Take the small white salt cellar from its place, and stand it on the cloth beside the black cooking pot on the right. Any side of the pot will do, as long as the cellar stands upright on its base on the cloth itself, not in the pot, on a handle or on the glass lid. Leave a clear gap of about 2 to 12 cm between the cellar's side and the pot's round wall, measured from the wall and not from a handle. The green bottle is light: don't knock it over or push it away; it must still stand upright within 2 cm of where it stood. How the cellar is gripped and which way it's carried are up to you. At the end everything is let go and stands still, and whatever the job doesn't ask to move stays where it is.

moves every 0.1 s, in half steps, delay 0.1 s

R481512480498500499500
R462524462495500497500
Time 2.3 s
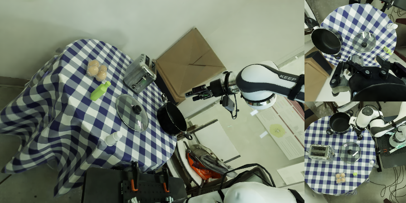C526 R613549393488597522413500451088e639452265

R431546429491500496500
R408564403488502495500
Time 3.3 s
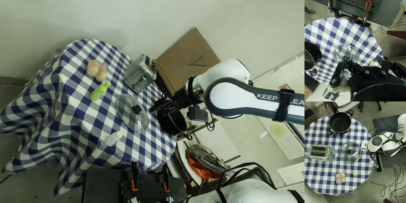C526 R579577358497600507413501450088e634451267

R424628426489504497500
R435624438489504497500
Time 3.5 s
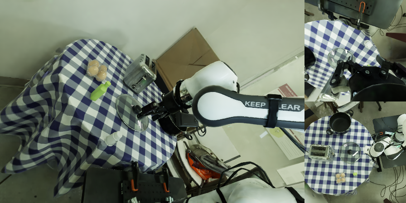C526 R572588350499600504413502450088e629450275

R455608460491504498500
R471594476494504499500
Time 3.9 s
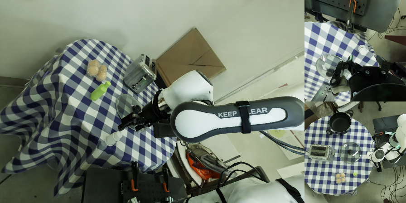C526 R567601344500600500413500451088e621451288

R492512508
R496500509
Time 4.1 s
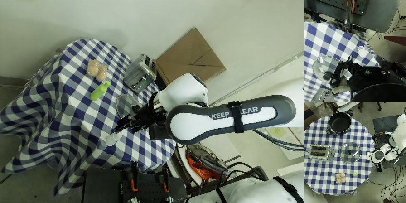C526 R566604343500600499413500451088e619451292

R498496509
R500496508
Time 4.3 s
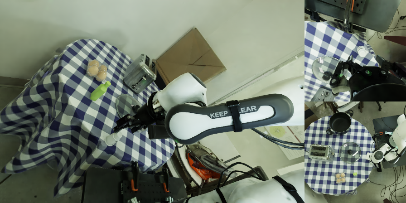C526 R566604344500600499413499451088e618451292

R501498506
R501498504
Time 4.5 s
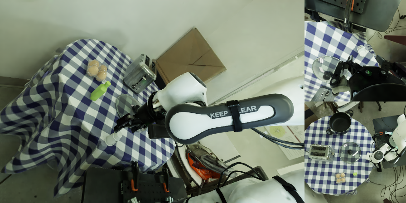C526 R565604344500600499413500451088e618451292

hold
hold
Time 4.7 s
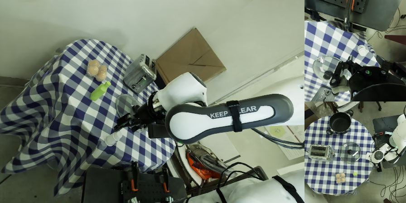C526 R566604345500600500412500452088e618451292

hold
R502518500
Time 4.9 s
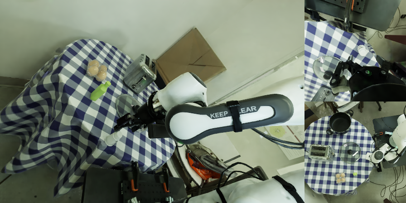C526 R565604345500600500412500452088e618451292

R502536500
R502554500
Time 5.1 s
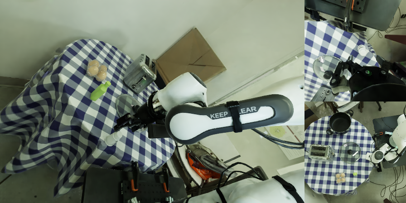C526 R565604345500600501413500451088e618451293

R503564495
R503566495
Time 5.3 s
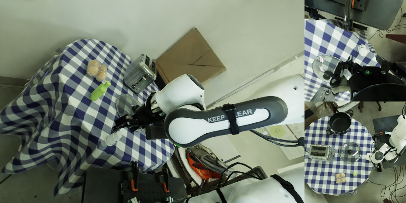C526 R565607345500600502413501451088e617452296

R503560497
R500552500
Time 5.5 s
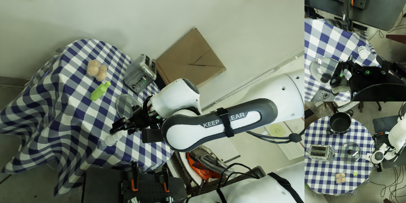C526 R566612344500600501413501451088e615454302

R499544502
R496536501
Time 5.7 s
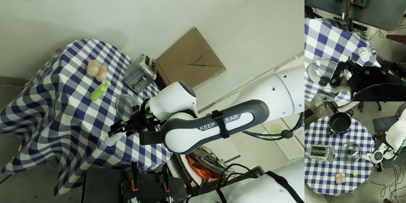C526 R566615345500600501413500451088e613455306

R496530501
R496524501498500499460
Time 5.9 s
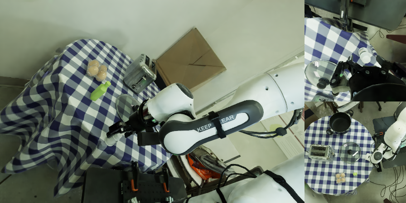C526 R566617345500600500413500452088e613456308

R496518501500500498460
R498512500500500498460
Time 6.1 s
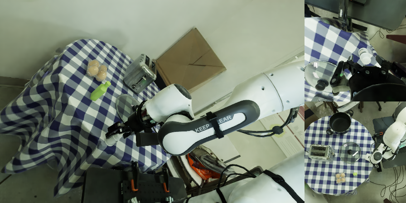C526 R566618345500600500413500452081e612457309

R498510500500500500460
R500508500500500500460
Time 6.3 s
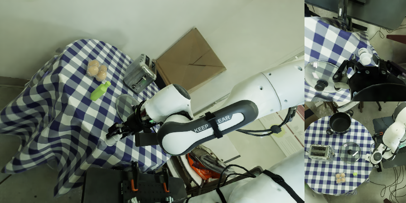C526 R566619345500600500413500452062e611457310

R500508500500500498460
R502508500500500498460
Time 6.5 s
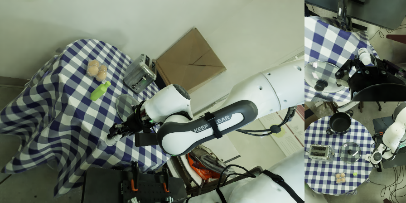C526 R566619345500600500413500452043e611458310

R500506500500500498461
R502498500498500499462
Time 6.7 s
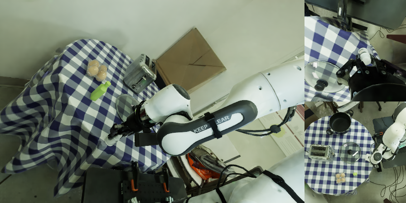C526 R566619345500600501413500451038e611458310

R502490500498500500462
R501468498
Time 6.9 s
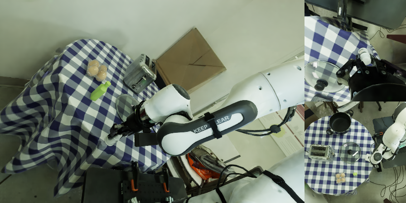C526 R565619345500600501413500452038e610458310

R504446499
R506428501
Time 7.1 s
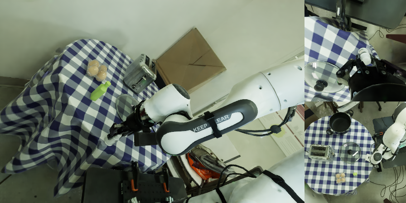C526 R564618344499600499412499453038e611457309

R513414503
R518430500
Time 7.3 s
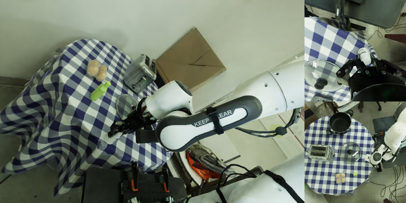C526 R563615345498600499412498453038e612456306

R524450496503496495490
R527470491
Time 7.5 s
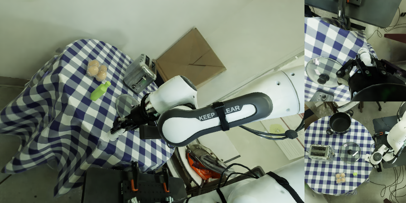C526 R562610346498600500412498453038e614454301

R526484489
R524488490
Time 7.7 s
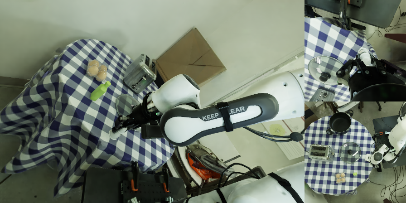C526 R563608346499600501412499452038e615453299

R523488492
R517488496
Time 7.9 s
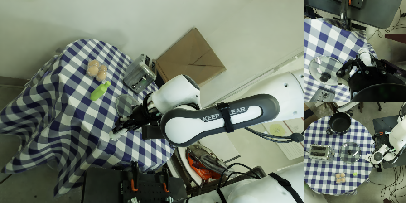C526 R564609345500600500412500452038e616453299

R512488497
R506492499
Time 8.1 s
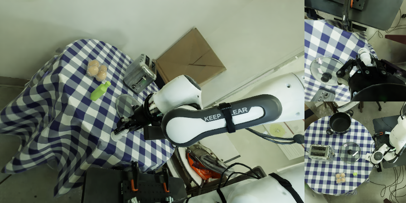C526 R566608345500600500413500452038e617452297

R501496498
hold
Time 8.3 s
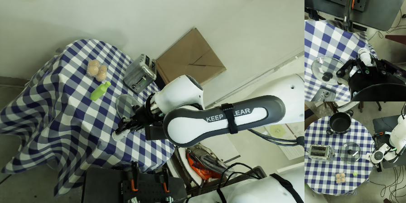C526 R566607345501600501413501451038e617452296

hold
R496504501
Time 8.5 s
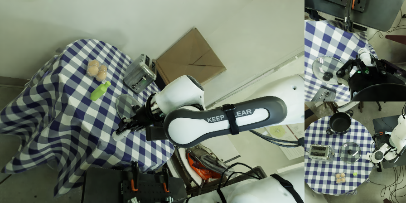C526 R566607345501600501413501451038e617452295

R496504501
R496504501
R496504501
R496504501
R496504501
R496504501
R520500516
R547496532
